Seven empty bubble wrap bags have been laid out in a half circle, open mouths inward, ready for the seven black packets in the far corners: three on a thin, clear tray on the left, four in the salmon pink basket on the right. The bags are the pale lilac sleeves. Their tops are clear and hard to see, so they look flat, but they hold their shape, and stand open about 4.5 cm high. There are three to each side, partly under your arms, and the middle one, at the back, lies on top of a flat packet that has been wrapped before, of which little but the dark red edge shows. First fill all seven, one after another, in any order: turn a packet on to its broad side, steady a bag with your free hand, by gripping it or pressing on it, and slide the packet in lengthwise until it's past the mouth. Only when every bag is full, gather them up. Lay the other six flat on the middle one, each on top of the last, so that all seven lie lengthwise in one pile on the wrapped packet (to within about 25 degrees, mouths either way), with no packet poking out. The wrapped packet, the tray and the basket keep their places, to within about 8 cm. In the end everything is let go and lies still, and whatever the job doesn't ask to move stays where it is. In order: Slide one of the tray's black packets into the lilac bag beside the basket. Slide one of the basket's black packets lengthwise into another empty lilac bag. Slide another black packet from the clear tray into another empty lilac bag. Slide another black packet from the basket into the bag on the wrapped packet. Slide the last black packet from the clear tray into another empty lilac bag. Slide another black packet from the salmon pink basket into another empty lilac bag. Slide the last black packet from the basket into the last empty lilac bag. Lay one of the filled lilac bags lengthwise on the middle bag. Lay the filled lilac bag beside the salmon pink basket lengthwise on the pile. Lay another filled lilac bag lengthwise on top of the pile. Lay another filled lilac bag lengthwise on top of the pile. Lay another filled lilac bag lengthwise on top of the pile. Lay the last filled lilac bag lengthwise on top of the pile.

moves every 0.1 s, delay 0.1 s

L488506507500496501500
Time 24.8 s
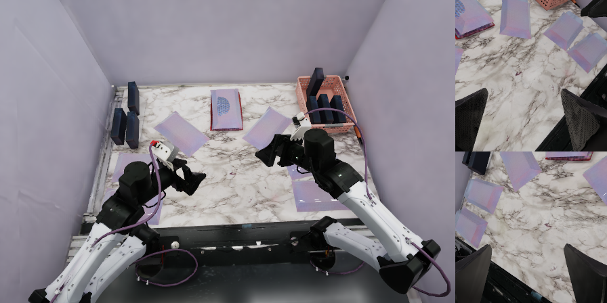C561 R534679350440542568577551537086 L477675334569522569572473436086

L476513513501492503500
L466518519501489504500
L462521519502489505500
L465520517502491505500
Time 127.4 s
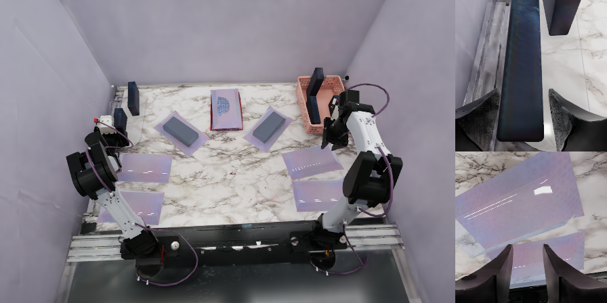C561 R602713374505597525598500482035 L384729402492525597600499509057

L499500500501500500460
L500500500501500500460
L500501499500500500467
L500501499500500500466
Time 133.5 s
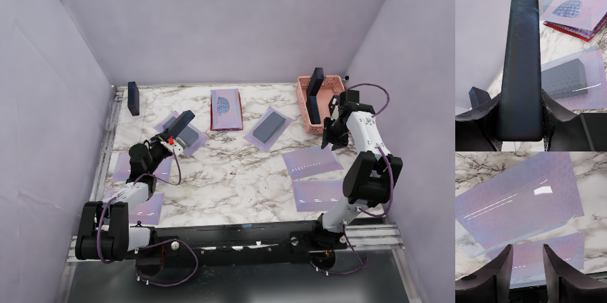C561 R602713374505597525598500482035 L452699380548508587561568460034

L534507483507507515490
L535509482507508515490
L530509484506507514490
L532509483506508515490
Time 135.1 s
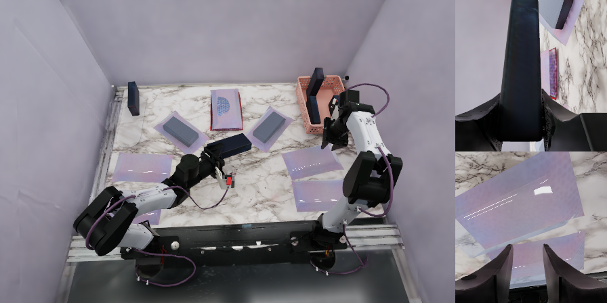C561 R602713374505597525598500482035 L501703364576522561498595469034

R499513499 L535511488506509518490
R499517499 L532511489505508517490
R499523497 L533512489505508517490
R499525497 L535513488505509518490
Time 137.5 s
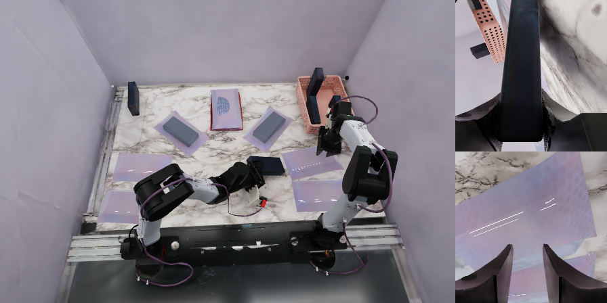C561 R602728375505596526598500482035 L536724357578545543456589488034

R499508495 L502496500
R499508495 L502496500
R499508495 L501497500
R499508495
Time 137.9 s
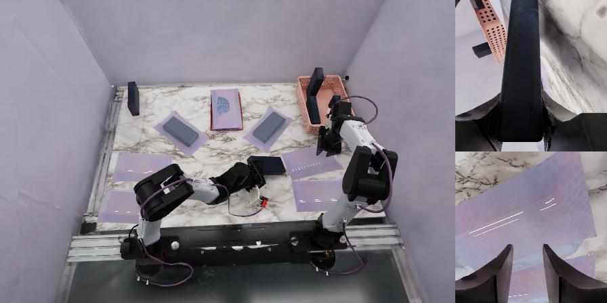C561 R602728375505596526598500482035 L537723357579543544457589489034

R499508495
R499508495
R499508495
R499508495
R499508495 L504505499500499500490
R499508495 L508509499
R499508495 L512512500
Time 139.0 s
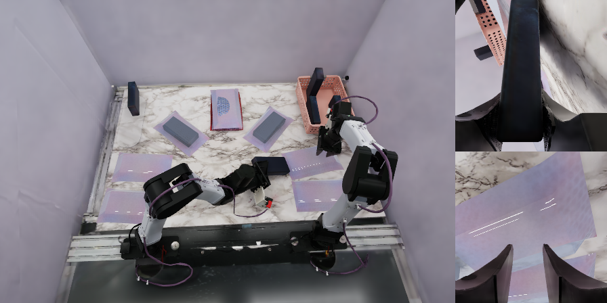C561 R602728375505596526598500482035 L542725358579542545457590491034

R499508495 L512496504498500499490
R499508495 L509497502499500495490
R499508495 L508496500500501491490
R499509495 L507498500501501491490
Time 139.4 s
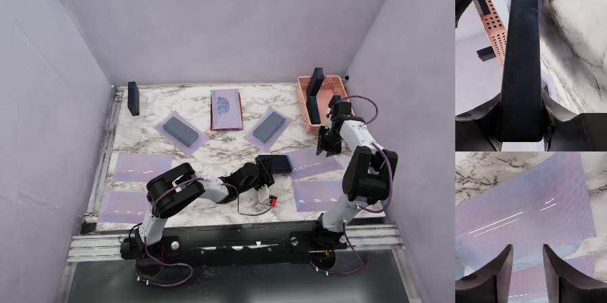C561 R602728375505596526598500482035 L545724359579541545459591490034

R499508495 L507499501501500492490
R498508494 L506500501501500492490
R498509494 L506501501501500493490
R498508494 L506502502501500494490
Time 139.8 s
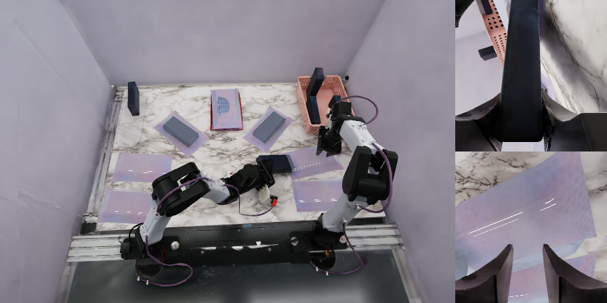C561 R602728375505596526598500482035 L546726360581537546462592491034

R498508494 L505501501501500495490
R498508495 L504499501500500496490
R499508494 L503498500500500497490
R499508494 L502498500
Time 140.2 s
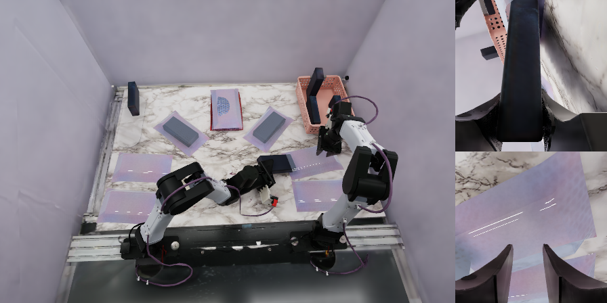C561 R602728375505596527598500482035 L547727360582534547466594493034

R498508495 L502497500
R498509494 L502498500
R498509494 L502498500
R498508494 L502497500
R498508494 L502497500
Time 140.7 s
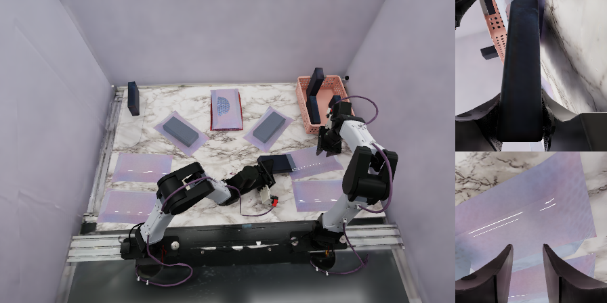C561 R602728375505596527598500482035 L548727360582533547467594492034

R498508495 L501497500
R498509495 L501497500
R499508494 L501497500
R498508494 L501497500
R498508495 L501497500
R498508494 L501497500
R498509494 L501497500
R498508494 L501497500
R498509494 L501497500
R498508494 L501497500
R498508495 L501497500
R498509494 L501498500
R498508494 L501497500
R498508495 L501497500
R498509494 L501498500
R498508494 L501498500
R498509494 L501498500
R498508494 L501498500500500499540
R498508494 L501498500500500499540
R498509494 L501498500500500499540
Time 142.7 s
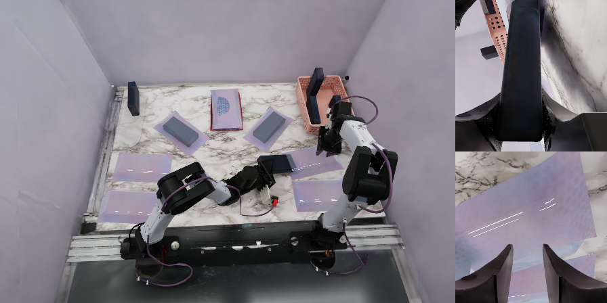C561 R602728375505596527598500482035 L548726360583531547469595493052

R498509494 L496510498498500504514
R498508494 L495515497497500505509
R498508494 L494515497497500506505
R498508494 L494515497497500506500
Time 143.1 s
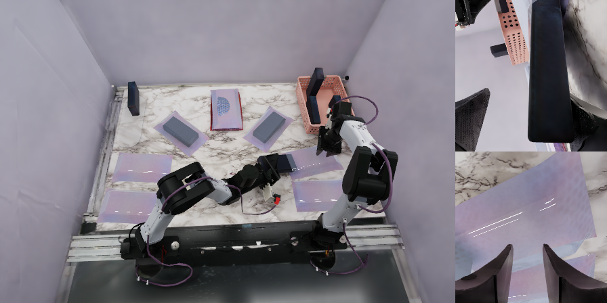C561 R602728375505596527598500482035 L549723361584527548472596494082

R498508494 L495515497497500505500
R498508494 L495514497497500505500
R498508494 L495518497496500512500
R498508494 L495522497494500520500
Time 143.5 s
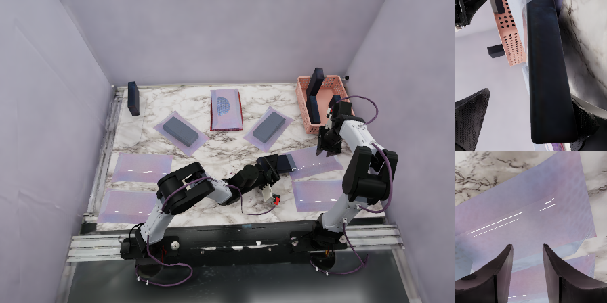C561 R602728375505596527598500482035 L549724361583530547470595493082

R498508494 L497521499493500525500
R498508494 L502510502495499526500
R498508494 L503511504495499526500
R498508494 L499520503495499528500
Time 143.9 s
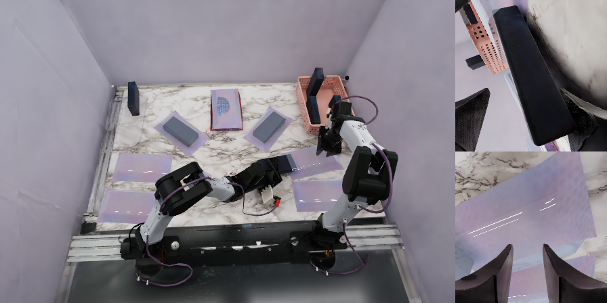C561 R602728375505596527598500482035 L550730360576549543452587486082

R498508494 L499517504496499526500
R498508494 L502513506497499523500
R498508494 L489505505499499514500
R498508494 L476502503501500506500
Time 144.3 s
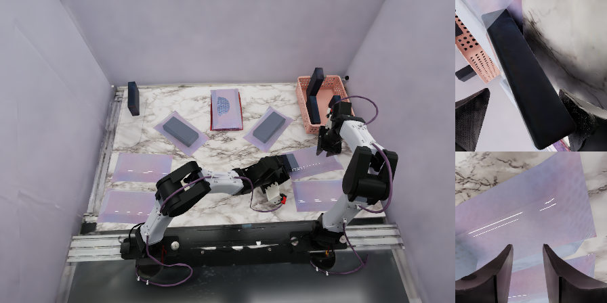C561 R602728375505596527598500482035 L552730360566563540438576482082

R498508494 L465499499
R498508494 L462494496503501499500
R498509494 L465486499504500493500
R498509494 L468483500506500487500
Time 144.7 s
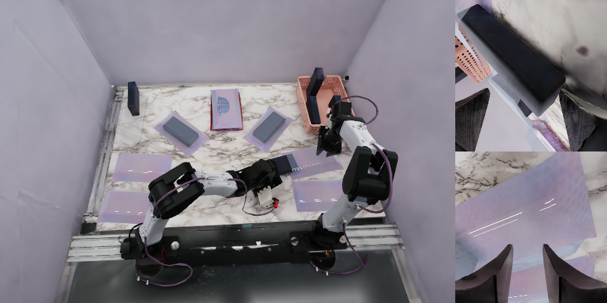C561 R602728375505596527598500482035 L543732357563567539434573482082

R498508494 L473482501507500480485
R498508494 L479480502508500475485
R498509494 L482487504508500476473
R498508494 L483492504508499479483
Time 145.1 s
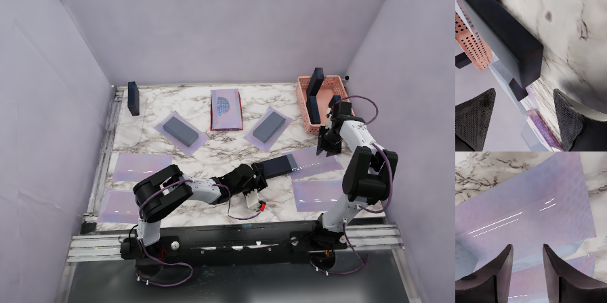C561 R602728375505596527598500482035 L533731354571557541444581485066

R498508494 L484495504507499483488
R498508494 L487497504505499487500
R498509494 L497499507503499491500
R498509494 L504502508502499494500
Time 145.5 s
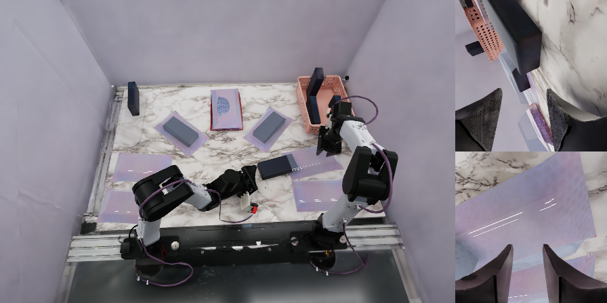C561 R602728375505596527598500482035 L529730353578545544455589489052

R498508494 L508505508500499497500
R498508494 L506505508
R498508494 L509502508
R498508494 L510501508
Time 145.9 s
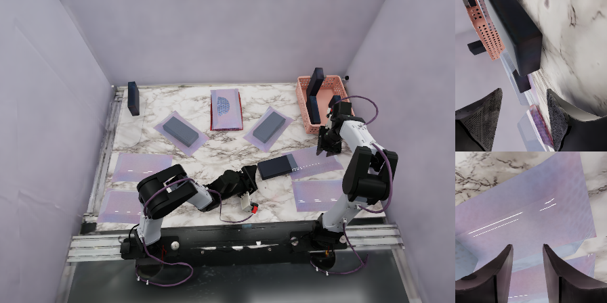C561 R602728375505596527598500482035 L529730354580541544458590490052

R498508494 L511504507
R498508494 L511506507
R498508494 L509507505
R498508494 L506507505
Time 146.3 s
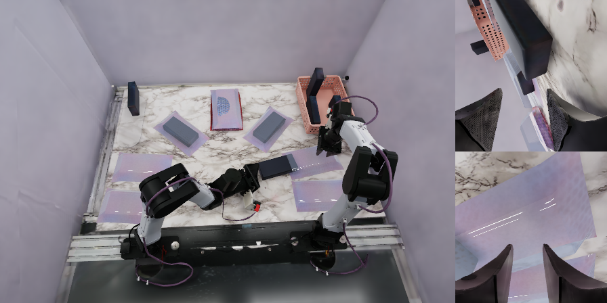C561 R602728375505596527598500482035 L532729356580540545460591491052

R498508494 L503507504
R498508494 L502508504
R498508494 L502508504
R498508494 L502508504
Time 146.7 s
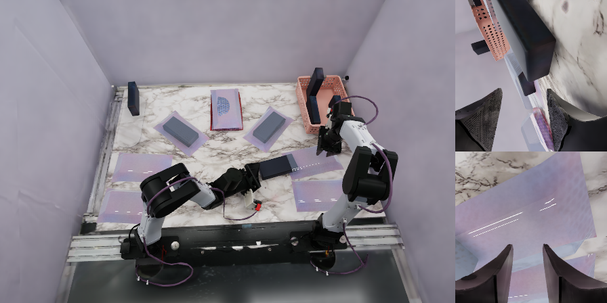C561 R602728375505596527598500482035 L533729356580539545460591491052

R498508494 L501507504
R498508494 L500504503
R498508494 L499500502
R498508494 L499499502
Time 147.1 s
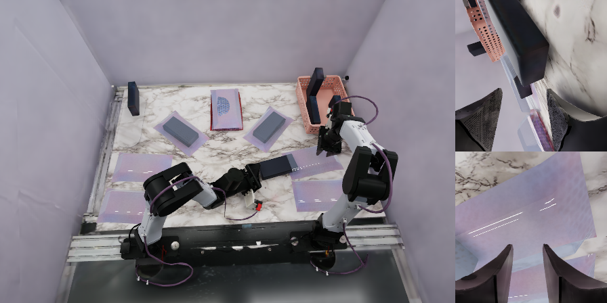C561 R602728375505596527598500482035 L533731357580541544460591490052

R498508494
R498508494
R498508494 L512500500499503498500
R498508494 L525500500498507497500
R498508494 L534499502497512495500
R498508494 L537500501495516494500
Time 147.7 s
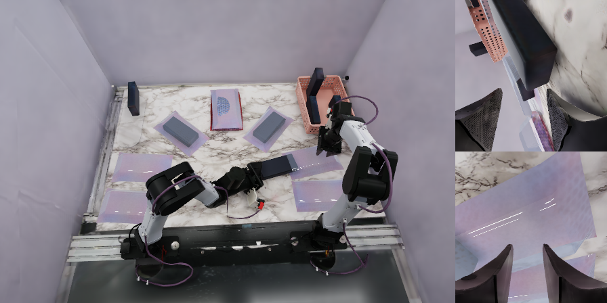C561 R602728375505596527598500482035 L537730358581539544461592490052

R498508494 L536502499494518494500
R498508494 L535503499494519494500
R498508494 L533502503494519494500
R498508494 L532502504494519494500
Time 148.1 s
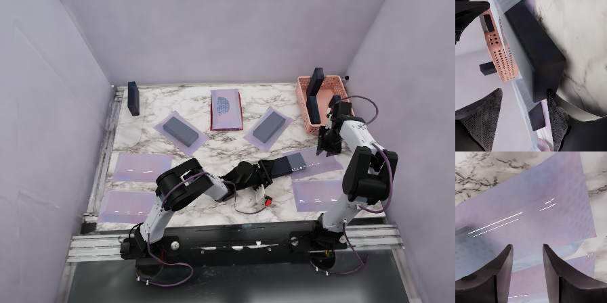C561 R602728375505596527598500482035 L549730360589534531467594493052

R498509494 L532501503494519494500
R498509494 L532501502495519494500
R498509494 L531502501495520494500
R498508494 L530503502495520495500
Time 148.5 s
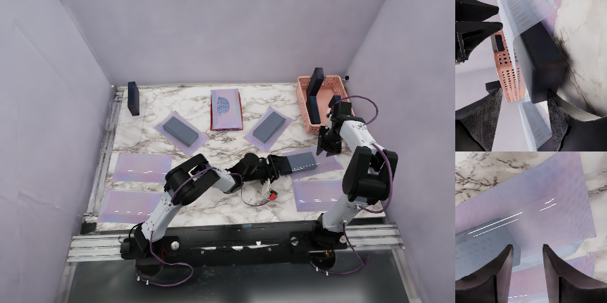C561 R602728375505596527598500482035 L559729363594528518473596494052

R498509494 L528504504495518496500
R498508494 L523504504495516497500
R498508494 L518505502495513498500
R498508494 L513505500496510499500
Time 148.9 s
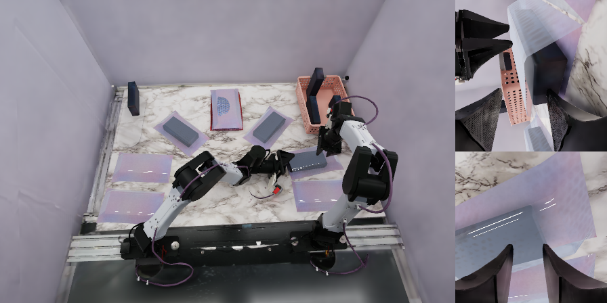C561 R602728375505596527598500482035 L569729366597522504478598496052

R498508494 L510505500497507500500
R498508494 L508505500498505501500
R498508494 L507505501498504501500
R498508494 L506505501498503501500
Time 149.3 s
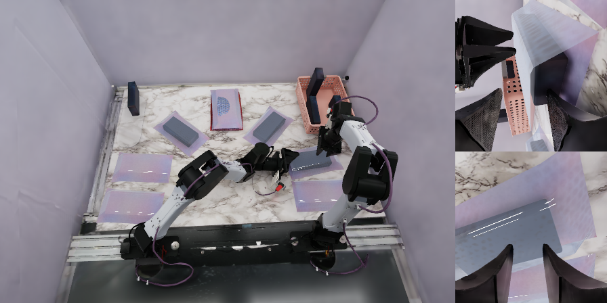C561 R602728375505596527598500482035 L573728367598520500480598496052

R498508494 L507505500498503501500
R498508494 L507505500498503501500
R498508494 L505506498498503501500
R497509493 L504506497498503501500
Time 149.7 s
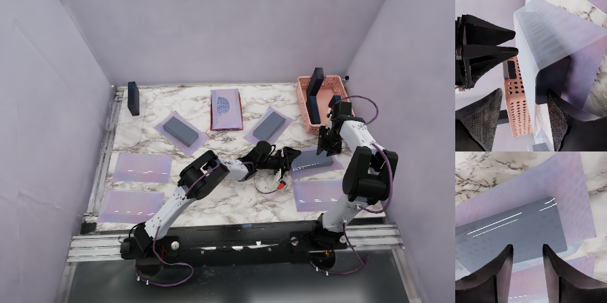C561 R603728376506596527598499482035 L575728369598519500481598497052

R496509492497500501500 L502506496498503502500
R496509492497500501500 L501507496498503502500
R496508492497500501500 L501507496498503502500
R496508492497500501500 L501507496498503502500
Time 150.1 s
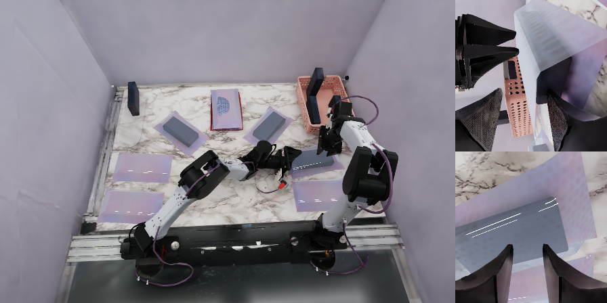C561 R603728376506596528598499482035 L576728369598519500481598496052

R496508492496500501500 L501507496498503502500
R496508492496500501500 L501507496498503501500
R496509492496500501500 L500507495499503501500
R496508492496500501500 L500506495499503501500
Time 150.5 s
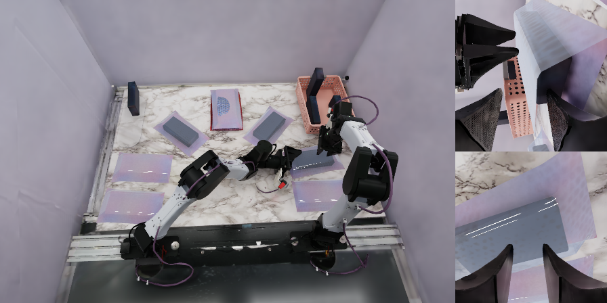C561 R603728376506596528598499482035 L576728369598519499481598496052

R495508492496500501500 L500506496
R495509492496500501500 L500504497
R496509492496500501500
R496508492496500501500 L500496499
